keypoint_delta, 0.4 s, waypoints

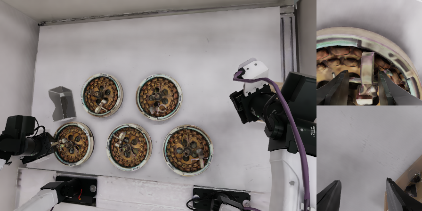R 154 554 58, -29 83 47, 86 1 51, 45. L -566 620 -102, -39 90 -20, -42 2 91, 28. Camera 698, -19 98 9, 98 19 0

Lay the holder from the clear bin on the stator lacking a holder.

R500500500496500498504500502 L500492501497499505501500497
